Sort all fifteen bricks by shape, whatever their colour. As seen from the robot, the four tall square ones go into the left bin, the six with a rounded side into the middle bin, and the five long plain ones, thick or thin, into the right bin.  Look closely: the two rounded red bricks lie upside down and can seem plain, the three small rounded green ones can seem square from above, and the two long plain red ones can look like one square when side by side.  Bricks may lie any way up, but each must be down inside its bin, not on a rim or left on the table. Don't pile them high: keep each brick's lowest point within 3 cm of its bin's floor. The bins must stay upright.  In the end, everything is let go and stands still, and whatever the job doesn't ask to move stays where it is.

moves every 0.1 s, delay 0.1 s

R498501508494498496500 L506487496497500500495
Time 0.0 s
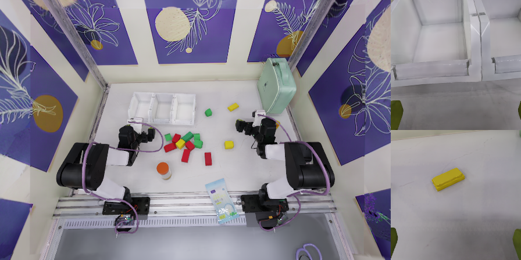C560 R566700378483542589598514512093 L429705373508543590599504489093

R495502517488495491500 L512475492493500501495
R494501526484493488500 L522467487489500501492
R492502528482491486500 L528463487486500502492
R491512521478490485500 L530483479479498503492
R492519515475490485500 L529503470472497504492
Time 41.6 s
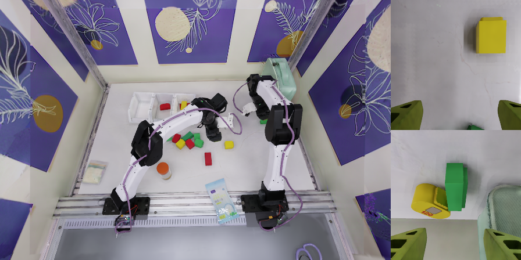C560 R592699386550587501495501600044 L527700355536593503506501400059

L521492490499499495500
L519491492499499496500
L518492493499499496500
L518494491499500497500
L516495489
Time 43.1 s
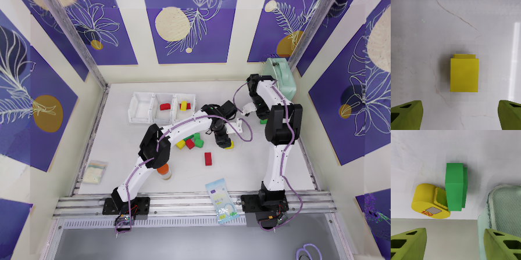C560 R592699386550587501495501600044 L537702349540592499508496400059

L506492496
L504495497
L500498499
L498500500
L497502499
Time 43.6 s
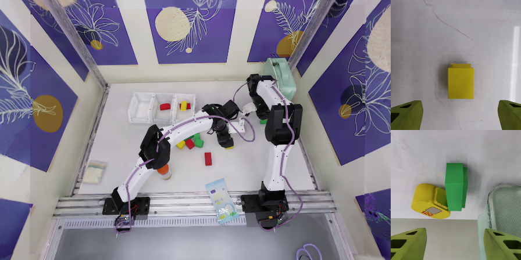C560 R592699386550587501495501600044 L540700348542591500507497400059

L497503499
L497503499
L497503499
L498502500
L498502500
L498502500
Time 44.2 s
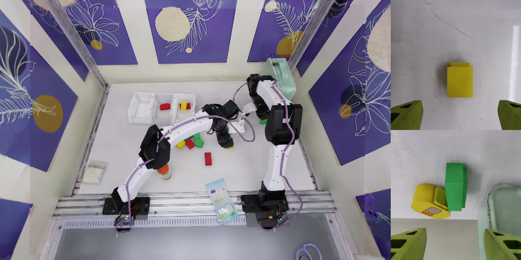C560 R592699386550587501495501600044 L540700348541591499507496400059

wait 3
L508507503501500498500
L518514504502499497500
L520525505502499496500
L521531504503500496500
L517531503503500496500
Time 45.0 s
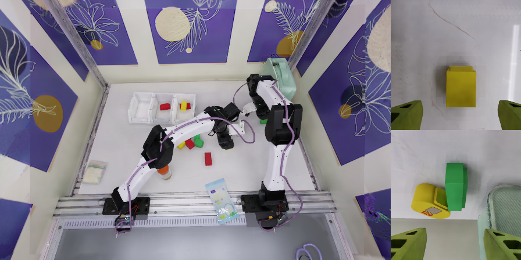C560 R592699386550587501495501600044 L541706348541591499508495400059

L513533502503500496500
L508525501502500498500
L506515501502501499500
L505505501502501499500
L505501500502501499500
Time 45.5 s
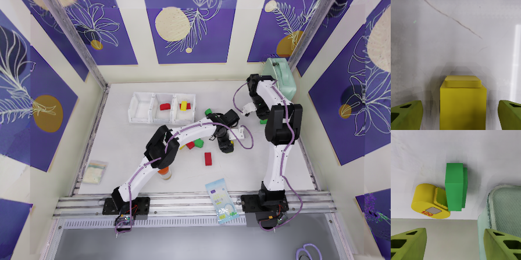C560 R592699386550587501495501600044 L542716348541591498508495400059

L505501500502501499493
L505501500502501499493
L505501500502501499486
L505501500502501499486
L504501500502501499486
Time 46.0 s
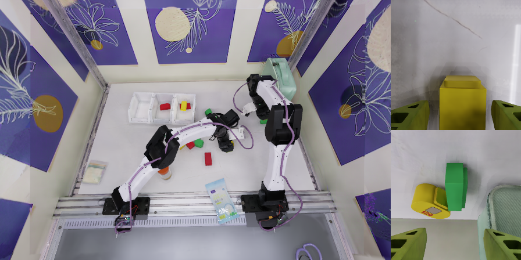C560 R592699386550587501495501600044 L543716348541591498508495400045

L503501501502501500486
L502501501501500500486
L500501502501500500486
L500501502501500500486
L500501501501500501486
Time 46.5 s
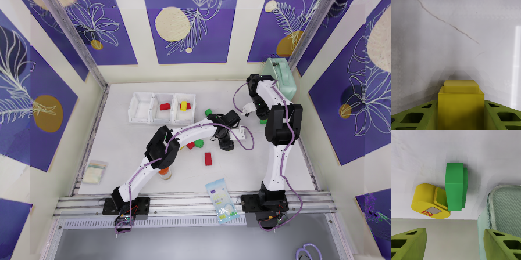C560 R592699386550587501495501600044 L544716347542591499507496400030

L499501501500500501493
L499501501500500501493
L499480501500500501493
L499459501
L494440502
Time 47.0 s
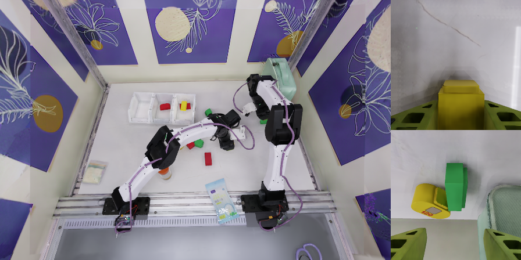C560 R592699386550587501495501600044 L545714348542591499507496400030

L489430501501500501490
L470440504502500504490
L453452509502500506490
L442465513503500507490
L438461521506499503490
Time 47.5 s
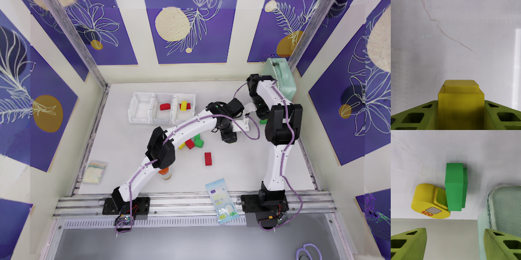C560 R592699386550587501495501600044 L542698350541591501506498400029

L443458522509500500490
L450458522511501498490
L457461523512502496490
L460465522512502496490
L458466524512501496490
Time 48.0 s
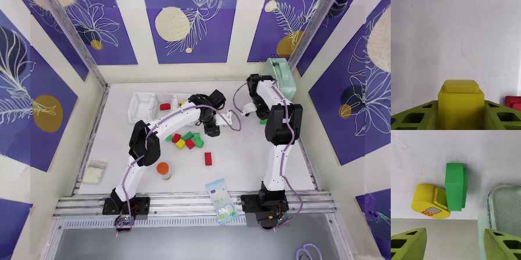C560 R592699386550587501495501600044 L522694357536593504507502400029

L457465525513501496490
L459464524513501496490
L458464524513502497490
L457465524513502497490
L457467521512502498490
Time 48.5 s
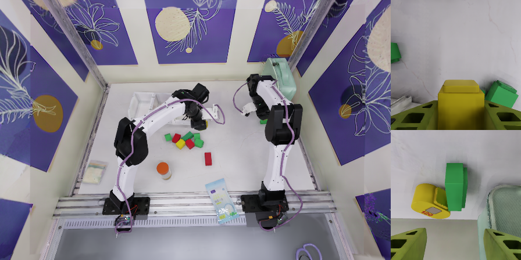C560 R592699386550587501495501600044 L508691365536593511507509401029

L455467520512501498490
L455467520513502498490
L457467519512502498490
L456467520513502498490
L457468519513502498490
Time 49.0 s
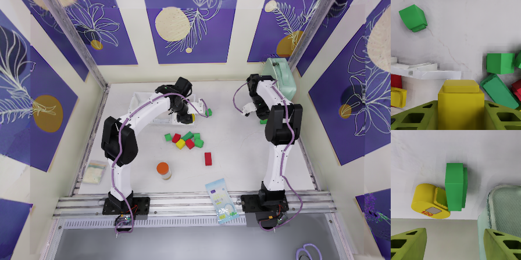C560 R592699386550587501495501600044 L492689374534592519507517402029

L458469516512502498490
L458468517512503498490
L458468517512503497490
L460469515512503497490
L460469513511503497490
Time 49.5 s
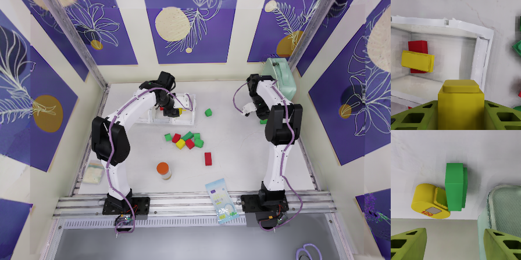C560 R592699386550587501495501600044 L475687383532591527508526404029

L462469513512504497490
L464470512511504496490
L463471513512504496490
L462472513512504496490
L465472512512504497490
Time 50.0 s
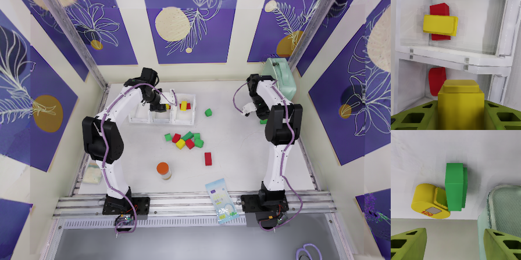C560 R592699386550587501495501600044 L459685390531589533508533406029

L464473513512505497490
L464474514512505497490
L465475514512505497490
L465478516512504497490
L467480518512504498490
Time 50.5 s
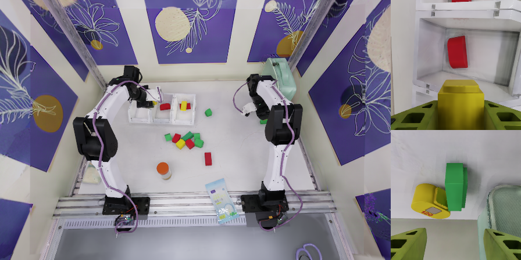C560 R592699386550587501495501600044 L442684397530587540507540409029

L470483518511504498490
L479485515509504498490
L486492512508504497490
L491495509508504497490
L492497508507504497490
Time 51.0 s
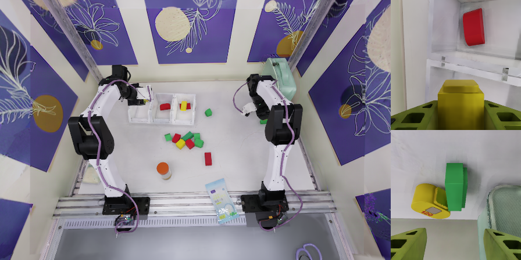C560 R592699386550587501495501600044 L432684402529584546505546412029

L491502505505503497490
L492505503503502497490
L493506501503502497490
L494504501503502497490
L494503501503502497490
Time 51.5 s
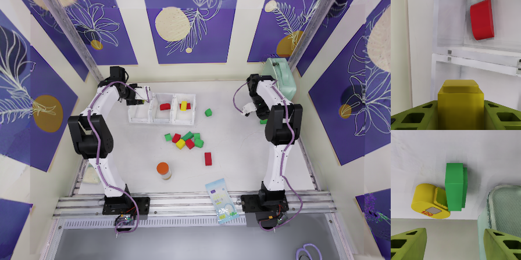C560 R592699386550587501495501600044 L429686404530582549504550413029

L494502502503502497490
L495501500502502496490
L497500499502502496490
L498498497502502496490
L499497497502502497490
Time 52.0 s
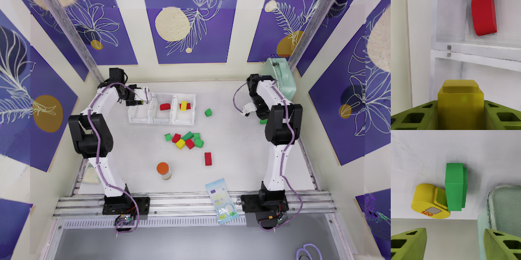C560 R592699386550587501495501600044 L428688405530581550504551414029

L499496497501501497490
L499495497501501497490
L499495497501501497490
L499495498
L500494498
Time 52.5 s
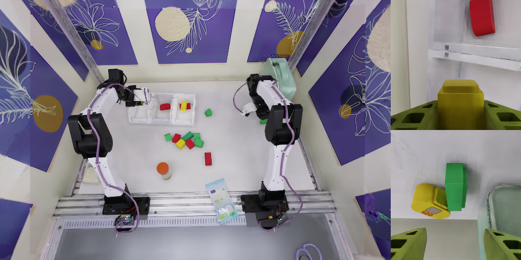C560 R592699386550587501495501600044 L427689405532581549504551414029

L501493500
L501493500
L500493500
L500494500
L500494500
R506509503502499500500 L500494500
R513518507504499499500 L500494500
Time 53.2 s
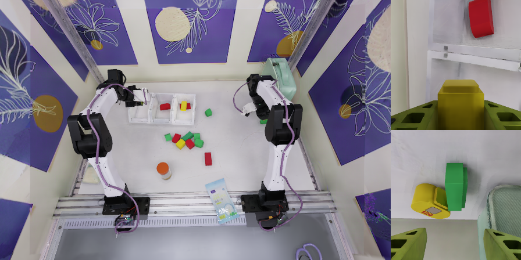C560 R592699386550587501495501600044 L427689405533581549504551414029

R514529506504499499500 L500494500
R513535506503499499500 L500495500
R508537507503498499500 L500496500
R504539507503498499500
R502532504501499500500
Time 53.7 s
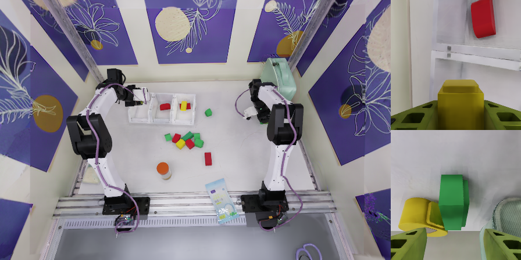C560 R595709387549587504495499600044 L427688405533580550504552415029

R501525500498500500500
R501519499497500500500
R501519495495500500500
R501519495495500500500
R501519495495500500500
R501519495495500500493
R501519495495500500493
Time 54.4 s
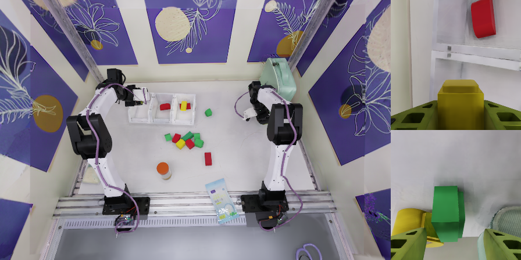C560 R595711388549587506494497600043 L427687405533580550504552415029

R501517496496500500486
R501511497497500500486
R501505498499500500486
R500502499500500500486
R500501499500500500486
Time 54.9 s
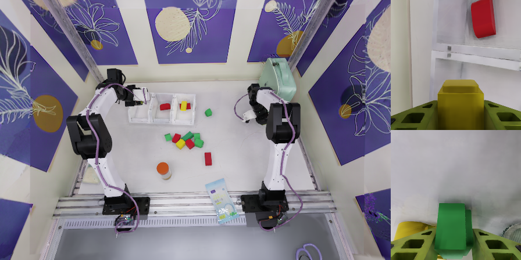C560 R596715387550587502494501600023 L427687405533580550504552415029

R500502499500500500487
R500502499500500500493
R500501500500500500493
R500480499500500500493
R500459499
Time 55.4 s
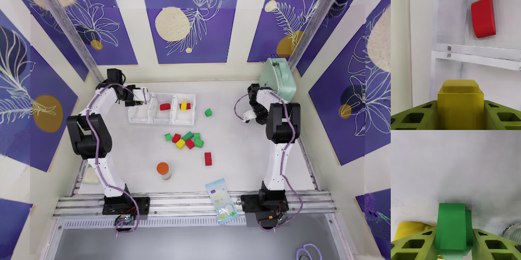C560 R596715387550587502494501600023 L427687405533580550504552415030

R499438500
R499419500
R483420499505501502490
R466430492506501505490
R454448489507501506490
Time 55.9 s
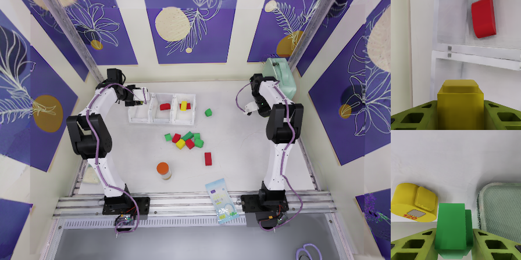C560 R595700390549587504495498600023 L427687405533580550504552415030

R445460491509501507490
R447468494511502508490
R451469496513504508490
R453469496514505508490
R454471497514505508490
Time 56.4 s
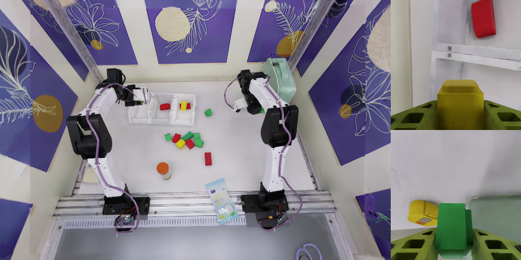C560 R576694390542590512494489599023 L427687405533580550504552415030

R451473498514505509490
R450474499515505509490
R452473501516505510490
R451471503517505510490
R451470505518505511490
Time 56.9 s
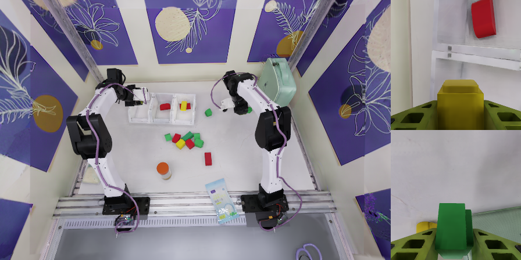C560 R559692389536591520496480598023 L427687405533580550504552415030

R451470506518505511490
R449469507518505512490
R448467508519505512490
R449466510519505513490
R447465512520505513490
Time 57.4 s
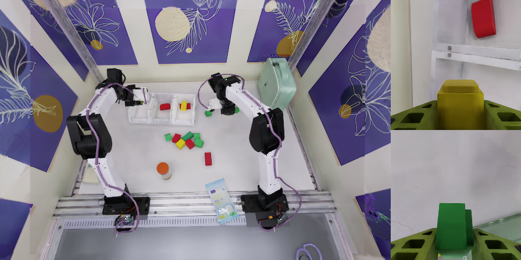C560 R542691388530591530500469595023 L427687405533580550504552415030

R447466513520505514490
R447469513519505513490
R447472512518505513490
R446474513518505512490
R449478513517505512490
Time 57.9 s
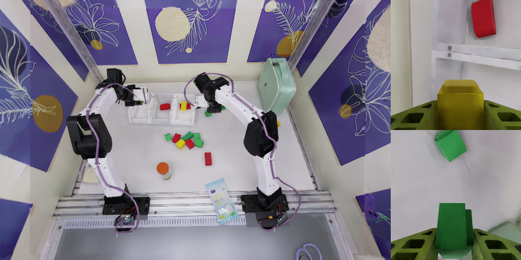C560 R524685389520588543505456589023 L427687405533580550504552415030

R449479514517505511490
R449477514517505512490
R449475515518506512490
R447475513518505513490
R447476513517505513490
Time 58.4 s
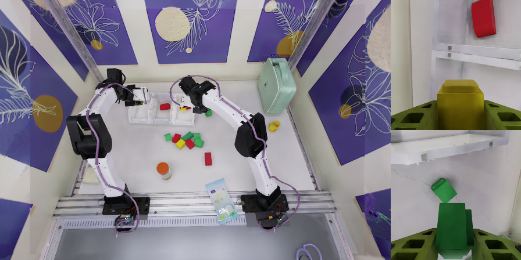C560 R506685391513584552511446584023 L427687405533580550504552415030

R450477512517505513490
R463477512515505511490
R469480510513505510490
R472481511513505510490
R471482511513505510490
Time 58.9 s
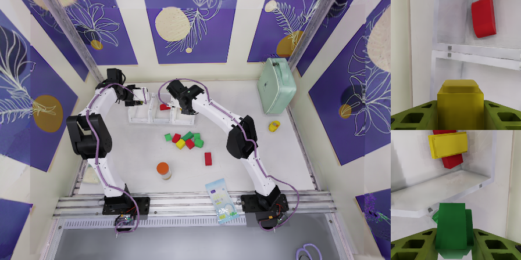C560 R493685392507580560516440578023 L427687405533580550504552415030

R472483509512504509490
R473482508511503509490
R476480508511503509490
R479479508511504509490
R479479509511504509490
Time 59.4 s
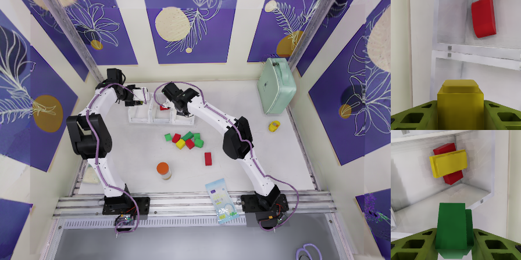C560 R487687393505578563518438576023 L427687405533580550504552415030

R478480508511503509490
R478480508510503508490
R481479507510503508490
R484479506509503507490
R488479505508503506490
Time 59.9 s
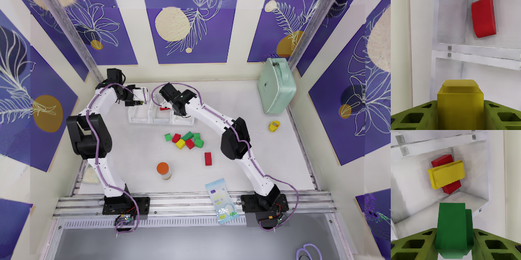C560 R484687394504576565520436574023 L427687405533580550504552415030

R489479505508503506490
R489480505508503506490
R489480505508503506490
R489481504507502506490
R492485504505501505490
R497492503503501503490
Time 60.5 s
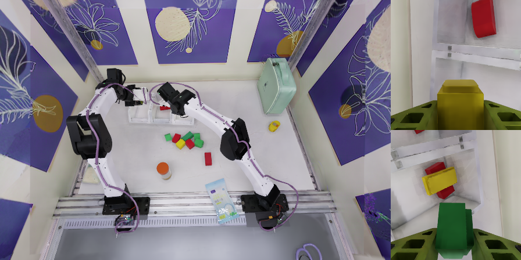C560 R481683394502572569524433570023 L427687405533580550504552415030

R500497502
R501498501
hold
hold
R500514499498499499490
R498528499497498498490
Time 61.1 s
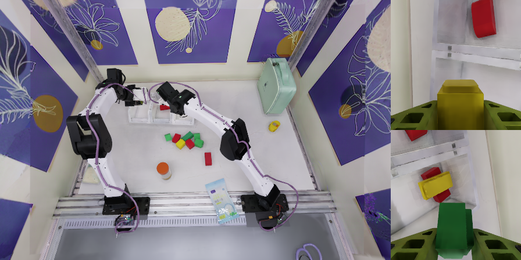C560 R481682395501571571526432568023 L427687405533580550504552415030

R499543499496499497490
R500553497495499495490
R500555498495499496490
R500558499495500496490
R500545498495500497490
